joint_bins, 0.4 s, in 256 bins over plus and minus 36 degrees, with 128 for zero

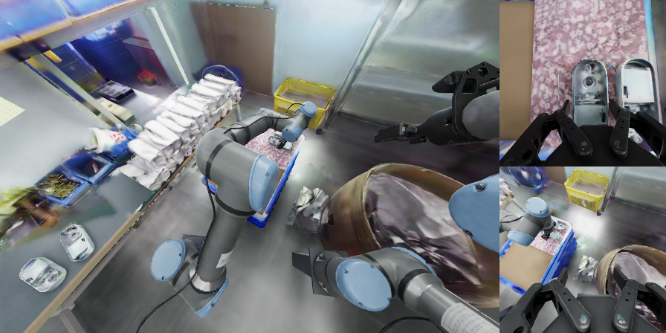R joints -73 -54 -113 -77 82 15, 371 -368 418, 47 0 -88, -1 -100 0, 87. L joints -118 -137 -68 -67 108 -95, 649 -97 42, 13 28 -95, 91 -41 0, 79. Camera 66 -1 761, 49 11 -87, 10 -99 -7

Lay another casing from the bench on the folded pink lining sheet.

128 128 128 128 128 128 254 132 138 133 113 118 137 255
